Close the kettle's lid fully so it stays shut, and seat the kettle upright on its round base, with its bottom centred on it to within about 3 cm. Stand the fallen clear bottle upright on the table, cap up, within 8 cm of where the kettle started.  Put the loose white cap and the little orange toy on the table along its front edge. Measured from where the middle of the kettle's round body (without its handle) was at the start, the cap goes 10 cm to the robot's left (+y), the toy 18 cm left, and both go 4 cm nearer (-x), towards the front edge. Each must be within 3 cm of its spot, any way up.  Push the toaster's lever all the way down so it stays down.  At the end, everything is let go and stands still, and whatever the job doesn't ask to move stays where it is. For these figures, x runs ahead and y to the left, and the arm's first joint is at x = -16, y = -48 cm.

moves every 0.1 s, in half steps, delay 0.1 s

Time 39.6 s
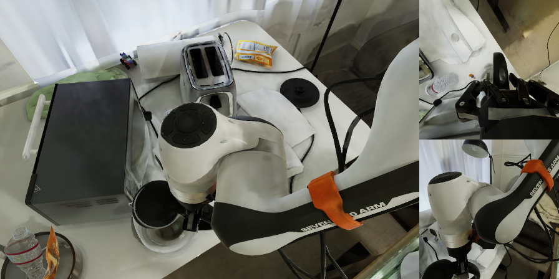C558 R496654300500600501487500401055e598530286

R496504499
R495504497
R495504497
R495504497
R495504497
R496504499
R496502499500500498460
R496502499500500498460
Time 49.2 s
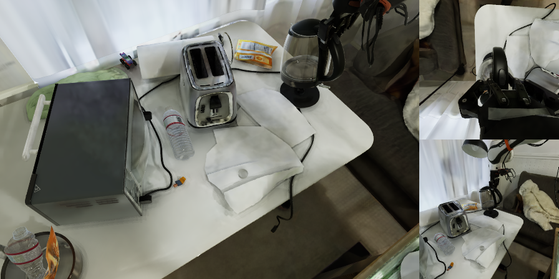C558 R592632417500600499416500445040e623530307

hold
hold
R507522491
R513542480
R520560469
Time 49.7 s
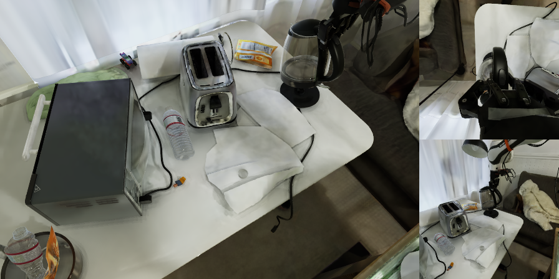C558 R592633417500600500416500445040e623530307

R524566460
R530558455
R532544455
R529524463
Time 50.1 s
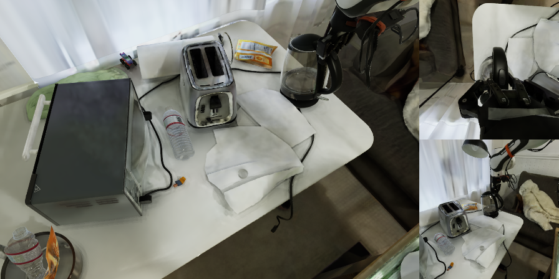C558 R594643413500600500416500446040e624529307

R531520463
R531522463
R531526465
R529526467
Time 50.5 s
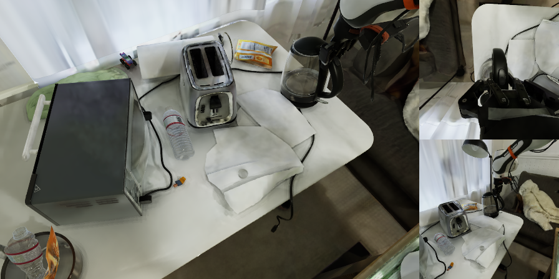C558 R596645410500600502416501446040e625528304

R528524471494498499490
R526524474494498499490
R526526474494498499490
R528528473494496499490
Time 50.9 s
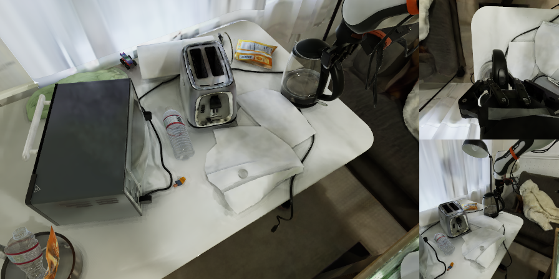C558 R597646407499600502415501447040e625527303

R528528473494496499490
R525524478494496499490
R522520483494496499490
R520518485494496499490
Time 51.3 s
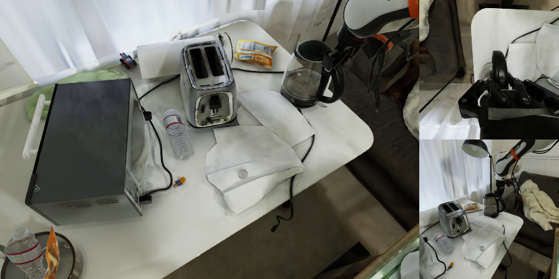C558 R598647406499600502415501447040e626526302

R518518487494496499490
R518516487494496499490
R515514490
R511512492
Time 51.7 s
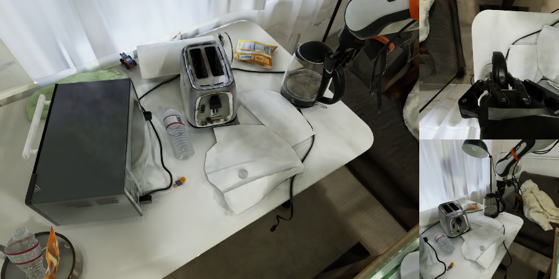C558 R600648405500600501416500446040e626526302

R505508495
R501506496
R498504498
R498502498
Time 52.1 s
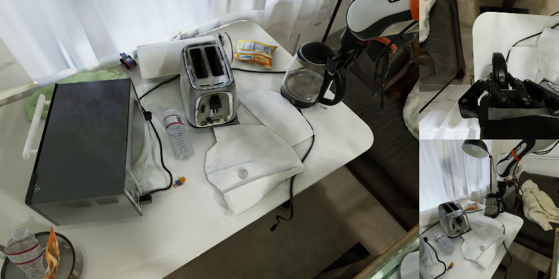C558 R601649404500600500416500445040e626526302

R496502499
R496502501
R496502501
R494502503
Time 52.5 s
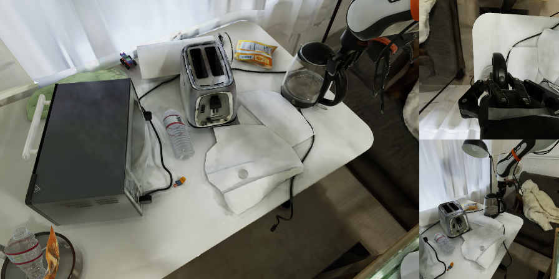C558 R601649404500600500416500445040e626526302

R494500503
R494500503
R495500505
R495500505500500500516
R494498503502500500516
R499466496502500500516
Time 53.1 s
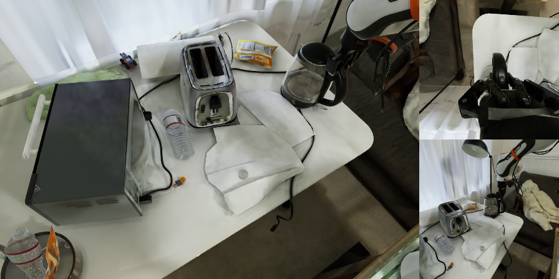C558 R601649403500600499416499445043e626526302

R506434487502500500510
R509404478
R512386470
R488402461506506499500
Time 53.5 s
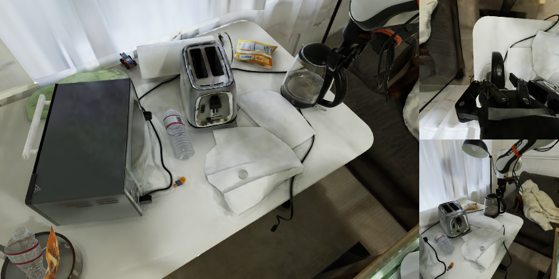C558 R601642403500600498417499445056e627525299

R465428457508510501500
R439466457510512500500
R426498455510514500500
R423516457510516498500
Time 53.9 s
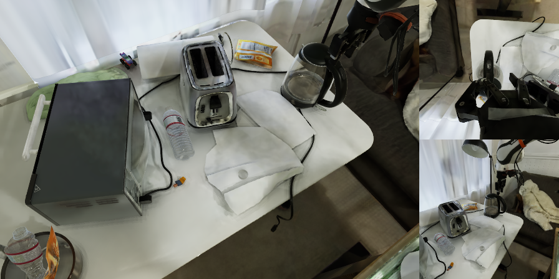C558 R594630399498600500416498446056e628522291

R422520465512518500500
R425520471516518500500
R425518475516518500500
R427518475516516500500
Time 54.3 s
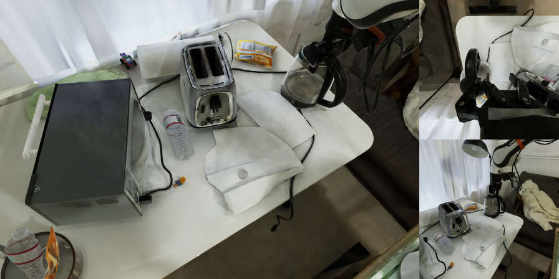C558 R579632393496600503413498451056e626521290

R426518477516516500500
R424520479516516502500
R422520481516516502500
R422524481516516502500
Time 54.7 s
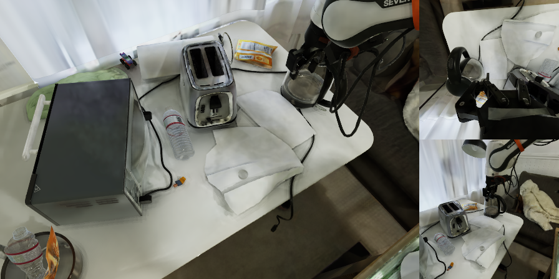C558 R565634388496600507410499456056e624522289

R420524482516518502500
R418524482516518502500
R417524484516516502500
R415522485517516504500
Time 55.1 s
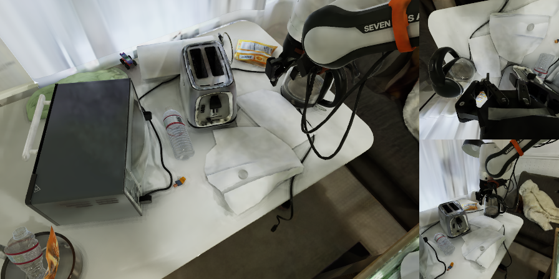C558 R552636384496599512407501462056e621522289

R413522489515516504500
R410520491515516504500
R406522494515516504500
R404524496517516506500
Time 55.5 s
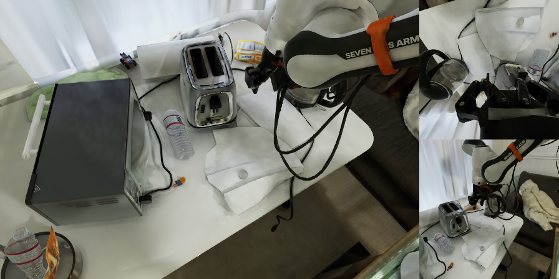C558 R539638379496599517405502468056e616524291

R403528499517516506500
R403534503515516506500
R406536506513514506500
R429530511511512506500
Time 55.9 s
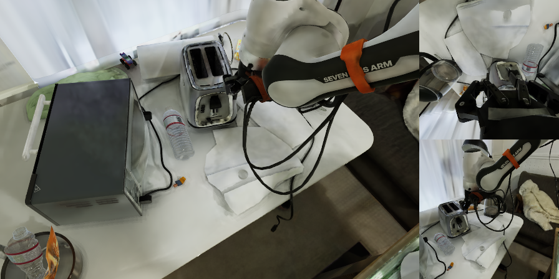C558 R526642376496597522403502475056e611527293

R438532518511510506500
R447530522511510506500
R451530522511508504500
R455528521511508504500
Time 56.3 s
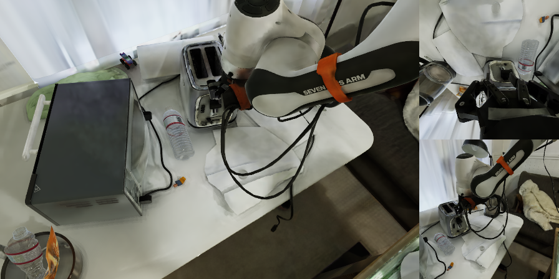C558 R517646376496597525402502479056e605530297

R466520517509506505500
R472518518509504505500
R477516520509504505500
R479516519509504505500
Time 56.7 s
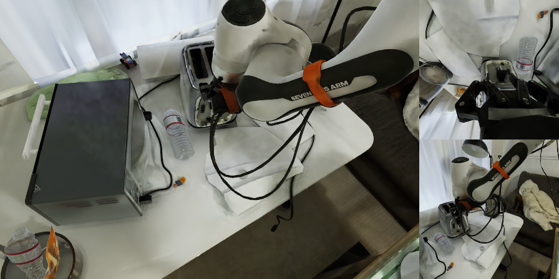C558 R513648377496597526402501480056e602533299

R478516517509504505500
R478518515509504505500
R476518516509504505500
R480516513509504505500
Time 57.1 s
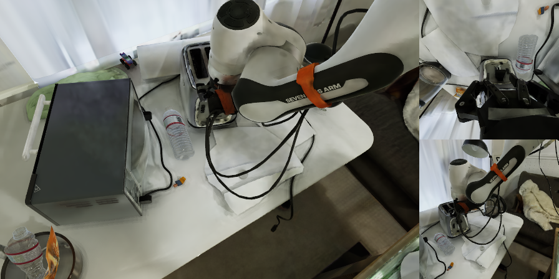C558 R511650378496596527402501482056e600534300

R484512513507504503500
R490508512507504503500
R492504511507502503500
R496504511507502503500
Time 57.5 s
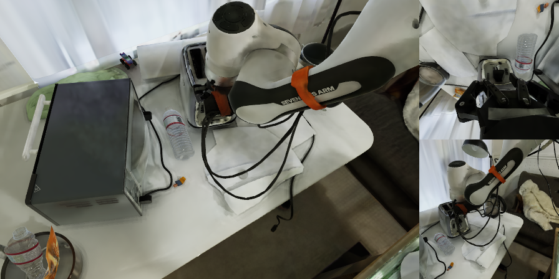C558 R509651378496596527402501482056e599536300

R496504511507502503500
R495504509507502503500
R497504505
hold
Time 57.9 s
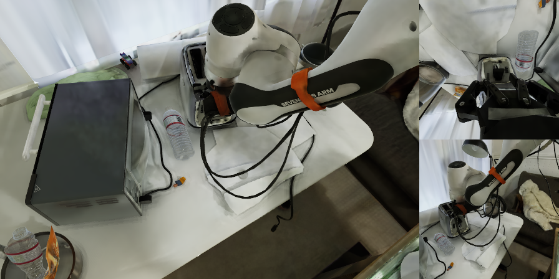C558 R509651380496595530401501483056e598536300

hold
hold
R504500497
R504500497
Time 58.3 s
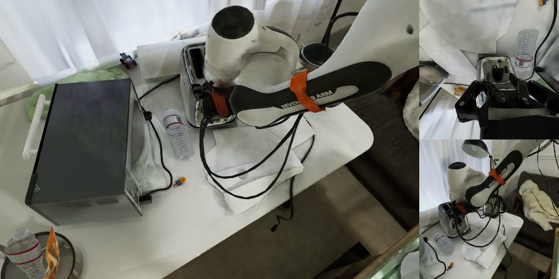C558 R508652380495595530401500483056e598536300

R504500497
R504500497
R504500497
R504500497
R504498497
R504498497
R502498498
R502496498
R501502504500502500460
R499508508500502500460
R498522510500504500460
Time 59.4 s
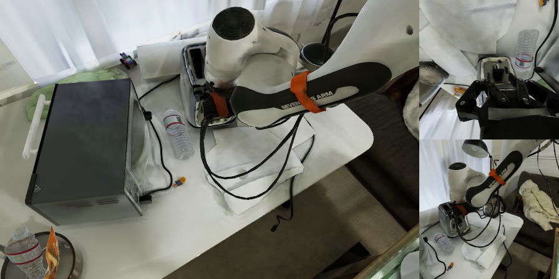C558 R508652380495595530401500484048e598536300

R496534511500504500460
R493554509500502500466
R491568507500500500475
R491572505500500500484
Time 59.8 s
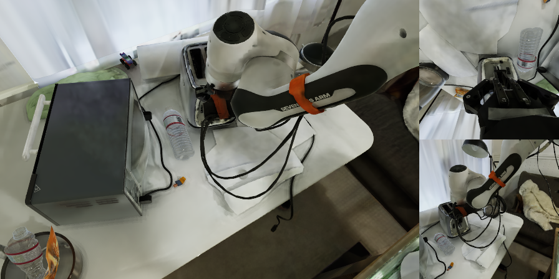C558 R509656381496595531401500485011e597538301

R491568505498500500494
R493560507
R493552507
R493546507
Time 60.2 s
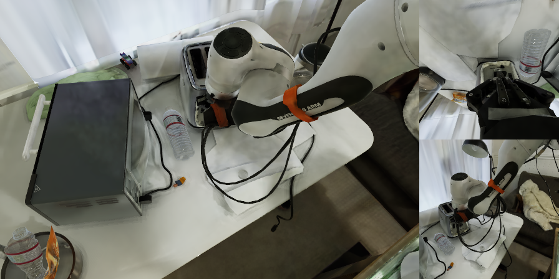C558 R509663381495595530401500485000e594541304

R491542507
R491538507
R491536509
R491536509
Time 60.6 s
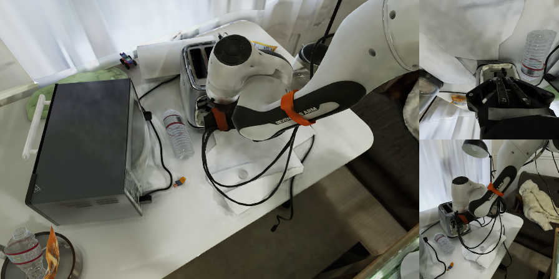C558 R509667381495595530401499485000e593542305

R491536509
R491530509
R489526510
R489520510
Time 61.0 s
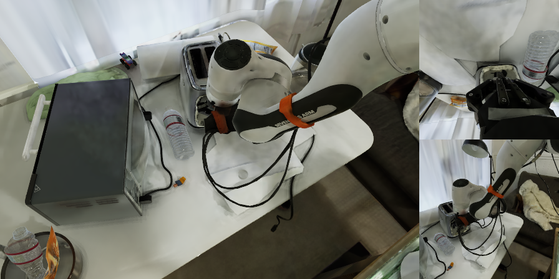C558 R509670380495595530401499485000e592543305

R489518510
R490516512
R490516512
R489516510
R491518509
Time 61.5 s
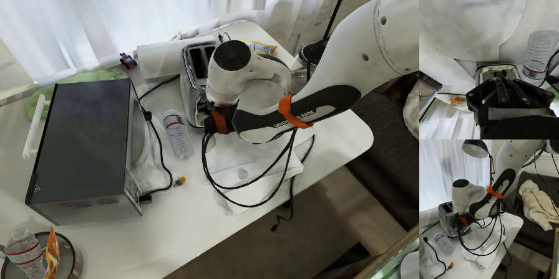C558 R509670381495595530401499485000e592544305

R495518509
R495518507
R495518507
R495518507
R495518507
R495518507
R495518507
R495518507
R495518507
R505482477491496495540
R514446445483490493540
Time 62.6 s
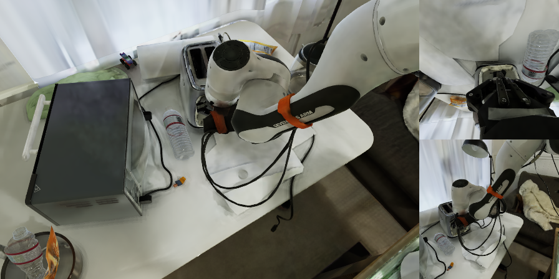C558 R509670381495595530401499485002e592543305

R526448419478486491540
R540452401477486493536
R554468391477486493528
R566484387477486493519
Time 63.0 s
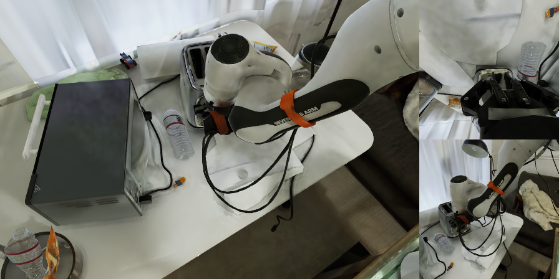C558 R509666373496597524402501480033e595540303

R570492386477486493510
R570494388477486493500
R568492389479486495500
R567492393479486495500
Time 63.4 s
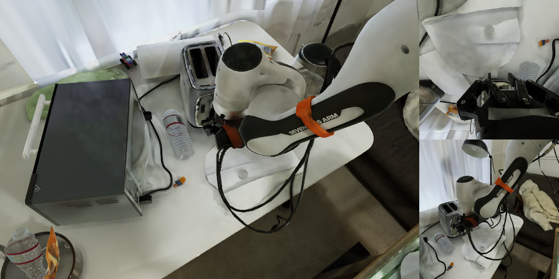C558 R516668359497599515403501474048e599535300

R552486417483490496500
R548488428486490498500
R545490437486492498500
R543494439486492498500
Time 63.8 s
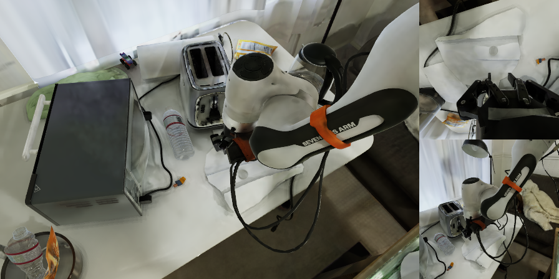C558 R521669348499600509405502470048e602532297

R537494448488492500500
R532494455490494500500
R527492462492494501500
R523492464492494501500
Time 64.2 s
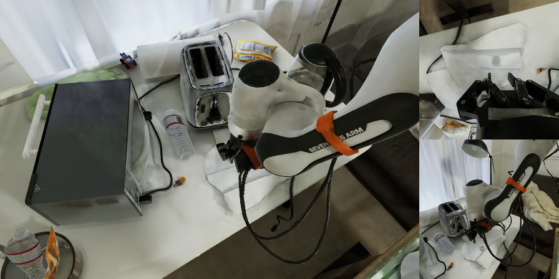C558 R525671343501600505406502467048e604531296

R520492469492494503500
R518490471492496503500
R518490471492496503500
R518490473492496503500
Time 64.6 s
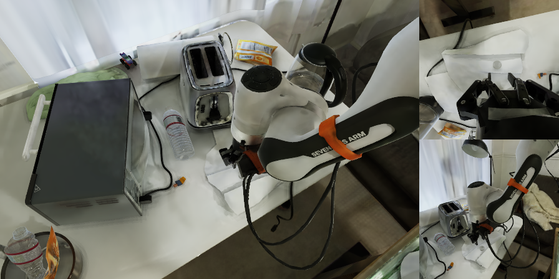C558 R527673340502600503406503466048e604530295

R514488476494496503500
R511484480495496505500
R510482484497498505500
R508480487497498505500
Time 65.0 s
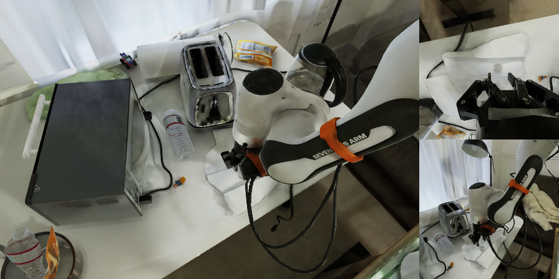C558 R528674338502600501406502465048e604530295

R508480487
R508480487
R508484489
R507488493
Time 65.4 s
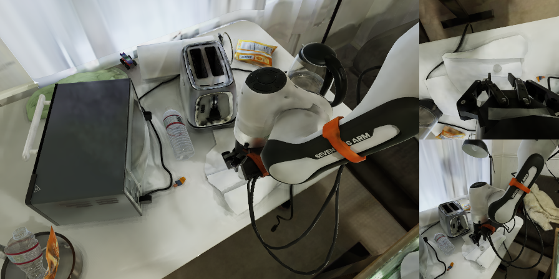C558 R528673337501600501406501465048e605530295

R503494495
hold
hold
R496504501
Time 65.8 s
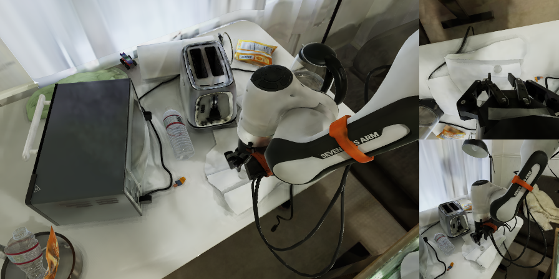C558 R530671336500600500407500464048e607528293

R496504503
R496504503
R496504503
R496504503
R496504503
R496504503
R496504503
R496524501
R496542501
R496552501
R498550502
